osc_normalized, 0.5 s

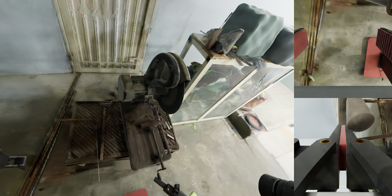R 193 -173 29, 73 68 -7, -5 -5 -100, 0. L 374 469 178, 0 1 -100, 2 -100 -1, 86. Camera 185 111 864, 56 -35 -75, -26 -93 25

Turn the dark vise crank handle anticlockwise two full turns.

[0.012, -0.093, -0.116, 0.000, 0.000, 0.000, 1.00, 0.000, 0.000, 0.000, 0.000, 0.000, 0.000, -1.00]
